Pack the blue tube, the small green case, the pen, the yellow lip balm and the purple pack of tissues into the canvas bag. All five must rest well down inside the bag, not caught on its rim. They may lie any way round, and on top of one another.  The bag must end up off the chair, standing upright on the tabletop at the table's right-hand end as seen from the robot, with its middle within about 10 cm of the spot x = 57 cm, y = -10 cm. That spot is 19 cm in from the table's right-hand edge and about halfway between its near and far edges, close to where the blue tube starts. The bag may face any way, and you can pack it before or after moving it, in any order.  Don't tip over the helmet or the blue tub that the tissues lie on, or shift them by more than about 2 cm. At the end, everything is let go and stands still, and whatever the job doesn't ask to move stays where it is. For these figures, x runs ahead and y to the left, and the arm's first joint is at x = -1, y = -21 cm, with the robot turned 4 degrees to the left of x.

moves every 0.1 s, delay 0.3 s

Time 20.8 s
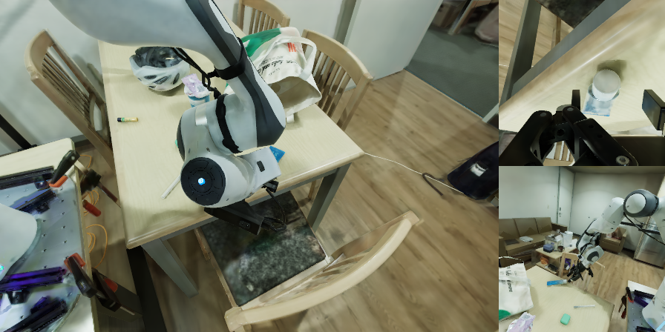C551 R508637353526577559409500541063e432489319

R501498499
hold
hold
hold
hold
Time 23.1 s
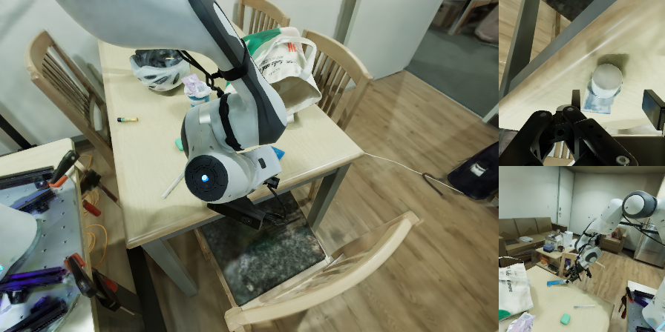C551 R510638356527575560409500542063e433491320

R504516508
R504516507
R503514505
R503512502
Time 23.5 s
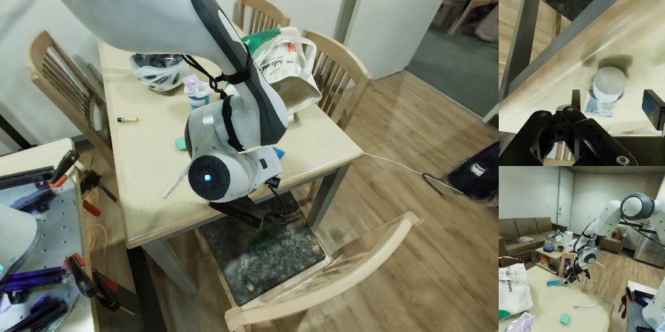C551 R511640358528575560410499543063e435493321

R502511501
R502510500
R501509500498501501460
R501509500498501501460
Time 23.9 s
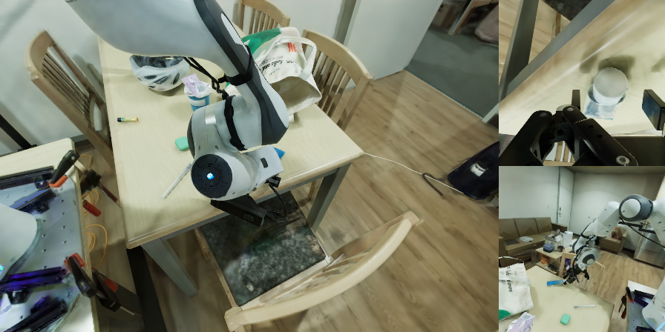C551 R511642360528575559410499543063e435494322

R500508501498501501460
R500506501499501501460
R501504500499501501460
R500502500500500501462
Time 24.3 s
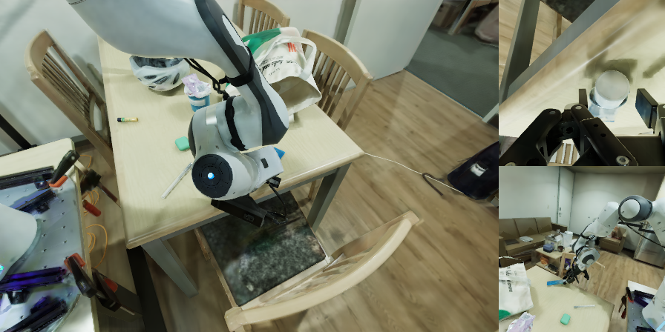C551 R511643359528576559410500543047e435495322

R500502500500500501462
R500502500500500501462
R500502500
R500502500
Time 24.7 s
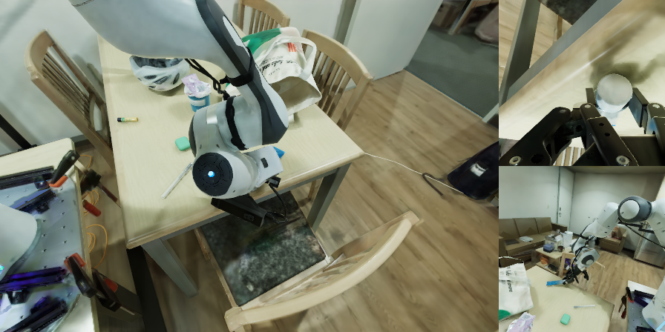C551 R511643360528577558410500543038e436496323

R500502500
R500502500
R500502500
R500502500
R500502500
R500502500
R500502500
R500502500
R500502500
R500502500
R501484503
R502466506
R504462518500493500490
R505461528500485500490
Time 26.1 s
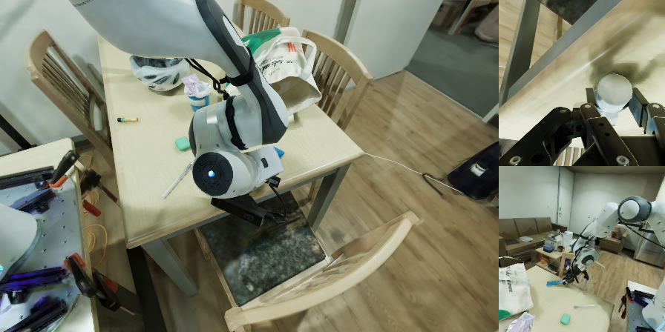C551 R511643360528577558410500544038e435495323

R505470537500481500490
R505480542501479501490
R504489544502478501490
R505495544501478501490
